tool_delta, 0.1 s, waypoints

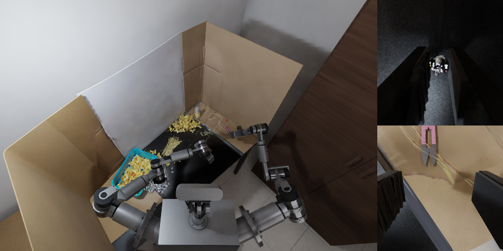R 332 1249 739, -9 90 42, 98 0 21, 60. L 105 1312 587, 15 98 12, 64 0 -77, 16. Camera 1342, -1 83 55, 100 1 0

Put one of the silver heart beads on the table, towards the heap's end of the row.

R500500500499501499499 L492498526500498498484
